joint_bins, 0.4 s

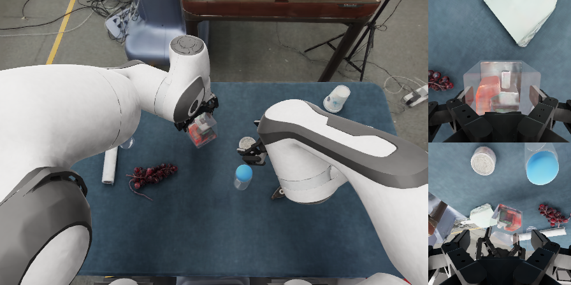R joints 38 -22 -21 -161 75 165 21, 426 -105 231, 42 52 -74, -84 53 -11, 85. L joints -13 15 -9 -125 4 140 -106, 521 43 143, 0 0 -100, 59 -80 0, 80. Camera 123 -17 865, 41 1 -91, 1 -100 -1

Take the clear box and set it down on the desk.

130 156 129 147 221 113 57 255 120 130 132 132 127 126 90 120
